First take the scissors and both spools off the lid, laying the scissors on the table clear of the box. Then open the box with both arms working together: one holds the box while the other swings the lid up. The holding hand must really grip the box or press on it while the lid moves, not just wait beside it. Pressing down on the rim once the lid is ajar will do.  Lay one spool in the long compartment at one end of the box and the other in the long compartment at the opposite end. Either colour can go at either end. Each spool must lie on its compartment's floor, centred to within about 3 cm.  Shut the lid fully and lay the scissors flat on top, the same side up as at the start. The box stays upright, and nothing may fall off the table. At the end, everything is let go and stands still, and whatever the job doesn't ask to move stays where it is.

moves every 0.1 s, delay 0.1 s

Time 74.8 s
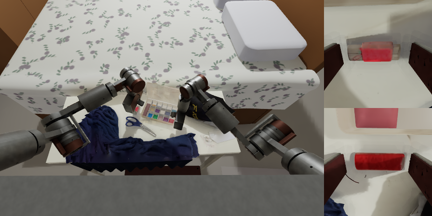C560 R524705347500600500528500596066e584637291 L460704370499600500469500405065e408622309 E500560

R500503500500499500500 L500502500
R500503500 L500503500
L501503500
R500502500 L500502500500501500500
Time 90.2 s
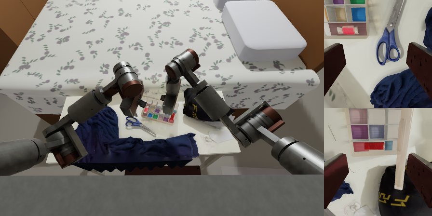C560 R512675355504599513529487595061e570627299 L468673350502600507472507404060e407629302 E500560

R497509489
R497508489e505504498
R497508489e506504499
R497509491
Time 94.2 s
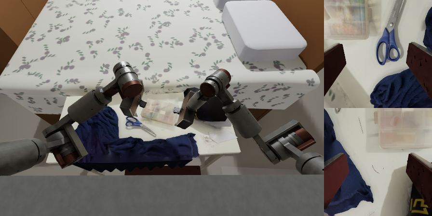C560 R521680341472596508529500596061e600640288 L468673350502600507472507404060e407629302 E500560

R502500500
hold
hold
hold
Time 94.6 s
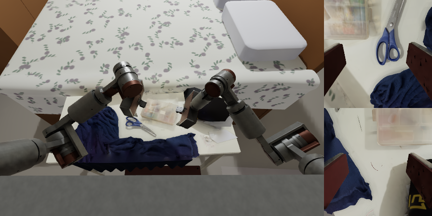C560 R522680341471595509530500596061e602640288 L468673350502600507472507404060e405631301 E500560

L497523496498503501500e495505495
L490564487494509502500e485514485
L486570484494510502500e483515483
L491535490497504501500e492508491
L498507498
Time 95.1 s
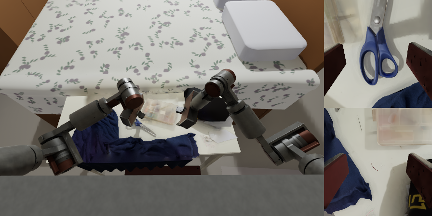C560 R522680341471595509530500596061e602640288 L463695345499600500462500408060e402634297 E500560

L500500500
hold
hold
L501504501
L501508501
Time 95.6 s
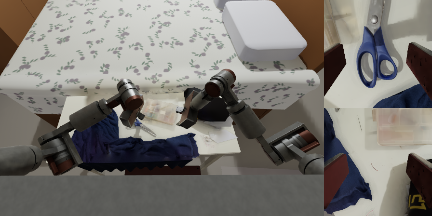C560 R522680341471595509530500596061e602640288 L464695345500600500462500408060e402635296 E500560

L500509500
L500508500e508507491
L500507500e510508490
L501506499
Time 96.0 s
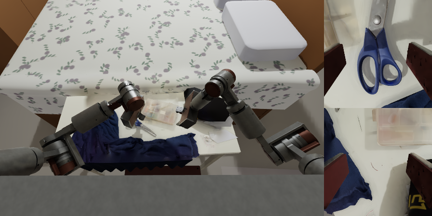C560 R522680341471595509530500596061e602640288 L464698345500600500461500408060e403636294 E500560

L501506500
L500505500
L500504500
L500504500
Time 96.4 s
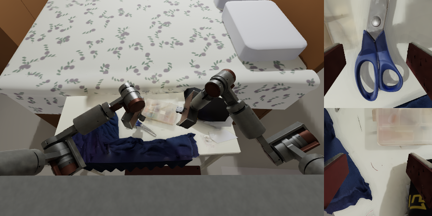C560 R522680341471595509530500596061e602640288 L464701345500600500462500408060e404637293 E500560

L500504500e505503495
L500504500e506503495
L501503500
L501502500
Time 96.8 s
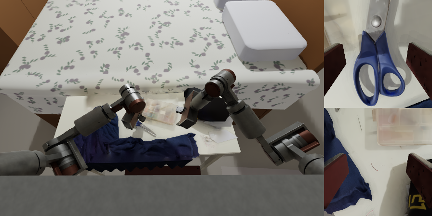C560 R522680341471595509530500596061e602640288 L464702345500600500462500408060e405638292 E500560

L500502500
L500503500
L500503500
hold
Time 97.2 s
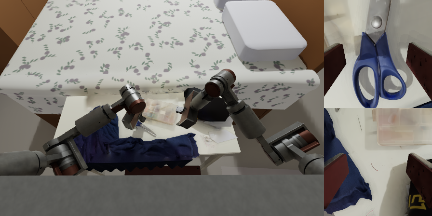C560 R522680341471595509530500596061e602640288 L464703345500600500462500408060e405638291 E500560

L500502500
L500502501
L500502500
L500502500
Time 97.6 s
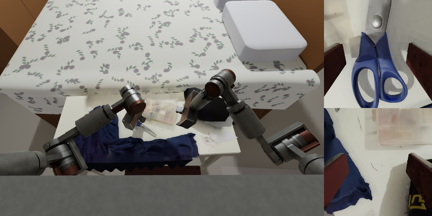C560 R522680341471595509530500596061e602640288 L464704345500600500462500408060e405638291 E500560

L500502500
L500503500
hold
hold
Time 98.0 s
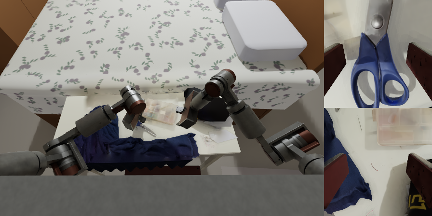C560 R522680341471595509530500596061e602640288 L464705345500600500462500408060e405638291 E500560

hold
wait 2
L500500500500501500460
L500500500500501500460
L500499500500500500460
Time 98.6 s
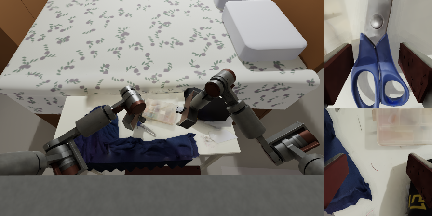C560 R522680341471595509530500596061e602640288 L464705346500600500461500408043e405638291 E500560

L500500500500500500460
L500500500500500500460
L501494500
L501488501
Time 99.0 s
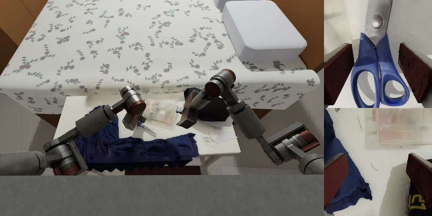C560 R522680341471595509530500596061e602640288 L464705345499600500461500408043e405638291 E500560

L501486500
L501486500
L500486501
L500486501
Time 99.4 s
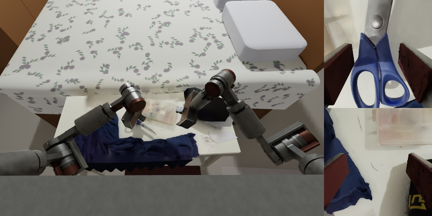C560 R522680341471595509530500596061e602640288 L464699345499600500461500408043e406637292 E500560

L501486500
L501490500
L503492503
L506490505
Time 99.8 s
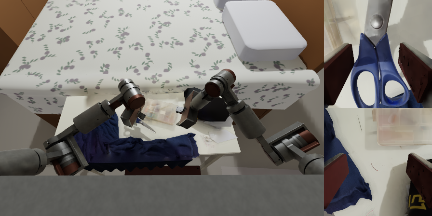C560 R522680341471595509530500596061e602640288 L465694346499600500461500408043e407636294 E500560

L509493506
L511496508
L511497508
L511497508
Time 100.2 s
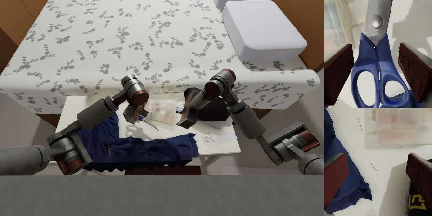C560 R522680341471595509530500596061e602640288 L469692349499600500461500408043e411633297 E500560

L511499508
L512500509
L512499509
L512499508
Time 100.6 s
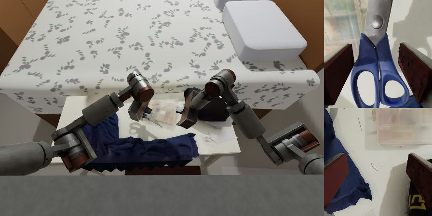C560 R522680341471595509530500596061e602640288 L474691353499600500461500408043e415630300 E500560

L511499508e506489511
L511499508e506488512
L511499509
L511499509
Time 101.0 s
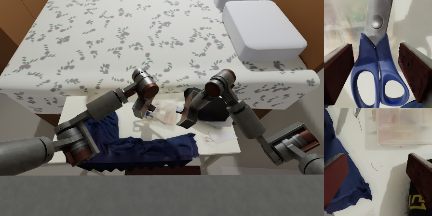C560 R522680341471595509530500596061e602640288 L479691356499600500461500408043e419626304 E500560

L512499508
L512499508
L512499508
L512499508
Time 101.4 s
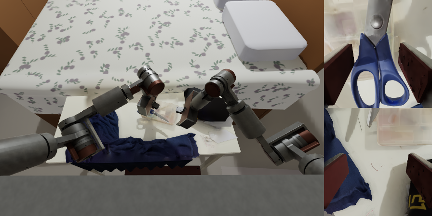C560 R522680341471595509530500596061e602640288 L484691360499600500461500408043e423622306 E500560

L511500508e509486510
L511500508e508485510
L510499508
L507499505
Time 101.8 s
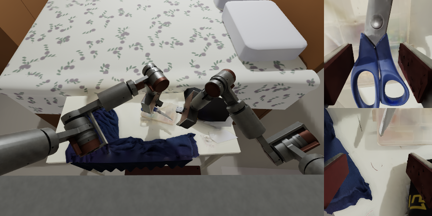C560 R522680341471595509530500596061e602640288 L488692363499600500461500408043e427617309 E500560

L506499504
L507499505
L507499505
L507500505
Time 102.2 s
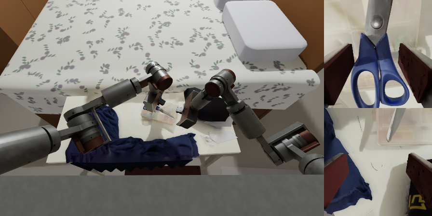C560 R522680341471595509530500596061e602640288 L491691365499600500461500408043e431614311 E500560

L506500504
L504499503
L503501502
L503503502
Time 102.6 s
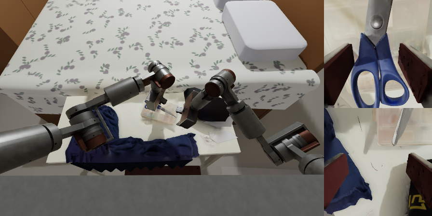C560 R522680341471595509530500596061e602640288 L492692366499600500461500408043e434612311 E500560

L502504502
L502503502
L502502501
L502502500
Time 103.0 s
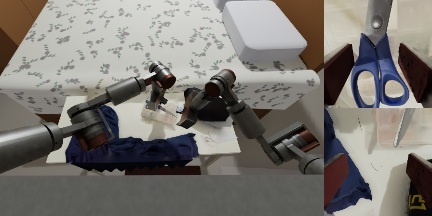C560 R522680341471595509530500596061e602640288 L493693367499600500461500408043e435610312 E500560

L501503500e499496503
L500503500e499496503
L500502501
L500502501
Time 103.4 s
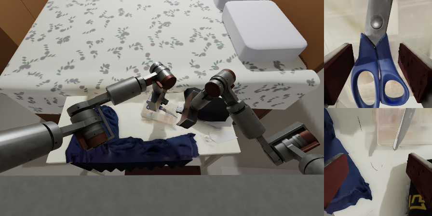C560 R522680341471595509530500596061e602640288 L494694367500600500461500408043e435610312 E500560

L500502500
L500502500
L500503500
L500503500
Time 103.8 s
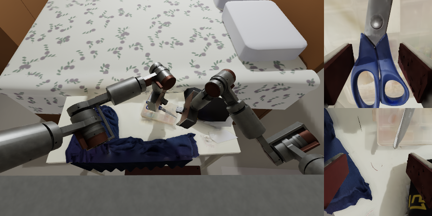C560 R522680341471595509530500596061e602640288 L494695367500600500461500408043e435610312 E500560

hold
L501502500
L500502500
L500502500
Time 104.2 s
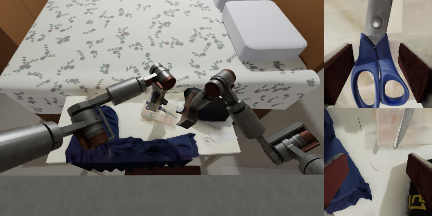C560 R522680341471595509530500596061e602640288 L494696367500600500461500408043e435610312 E500560

L500502500
hold
hold
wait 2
L500500500500500500514
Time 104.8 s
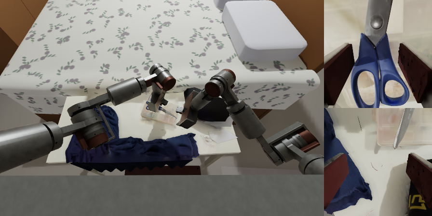C560 R522680341471595509530500596061e602640288 L494697367500600500461500408043e435610312 E500560

L500500500500500500514
L500500500500500500508
hold
hold
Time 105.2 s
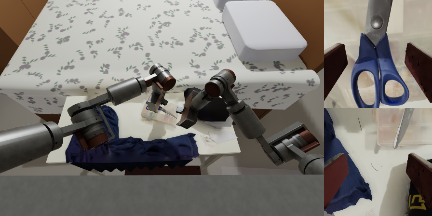C560 R522680341471595509530500596061e602640288 L494697367500600500461500408056e435610312 E500560

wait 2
L500494500
L500488500
L499487500
L499487499
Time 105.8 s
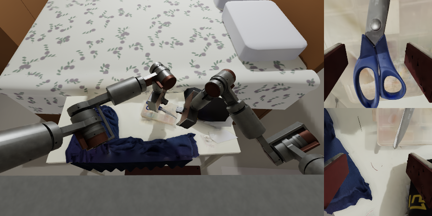C560 R522680341471595509530500596061e602640288 L494693367500600500460500408056e435610312 E500560

L499487499
L499486500
L499486500
L499487500
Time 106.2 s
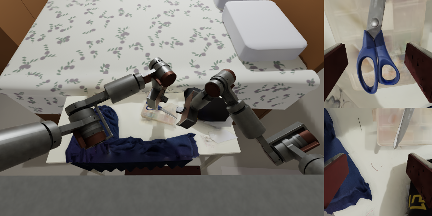C560 R522680341471595509530500596061e602640288 L494687367500600500460500408056e433610313 E500560

L498487499
L497487498
L497487498
L497487498
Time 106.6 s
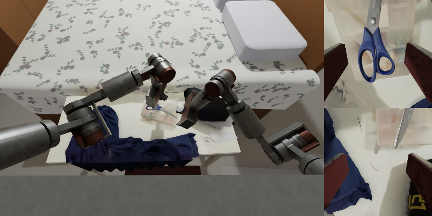C560 R522680341471595509530500596061e602640288 L493681366500600500460500408056e431609314 E500560

L497487498
L496487498
L496487498
L498491499
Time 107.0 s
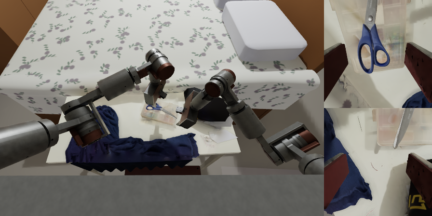C560 R522680341471595509530500596061e602640288 L491675365500600500460500408056e429609314 E500560

L499497500
hold
Le498497503
Le498497503
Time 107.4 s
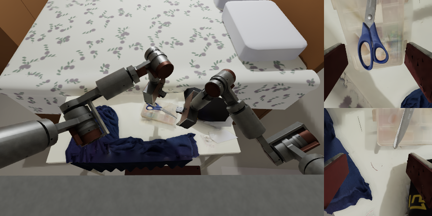C560 R522680341471595509530500596061e602640288 L491675365500600500461500408056e429609315 E500560

hold
hold
hold
hold
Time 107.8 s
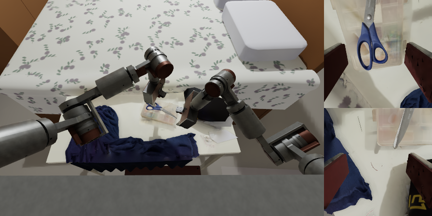C560 R522680341471595509530500596061e602640288 L491674365500600500461500408056e428609315 E500560

hold
hold
hold
hold
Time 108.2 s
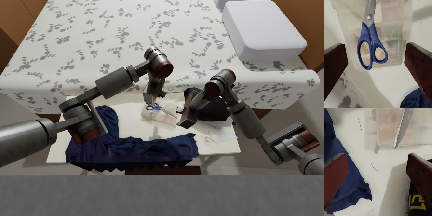C560 R522680341471595509530500596061e602640288 L491674365500600500461500408056e428609315 E500560

hold
hold
hold
hold
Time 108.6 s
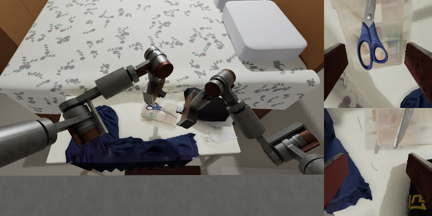C560 R522680341471595509530500596061e602640288 L491674365500600500461500408056e428609315 E500560

hold
hold
hold
hold
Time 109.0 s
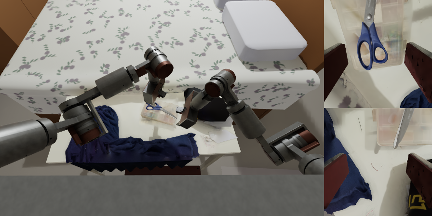C560 R522680341471595509530500596061e602640288 L491674365500600500461500408056e428609315 E500560

done
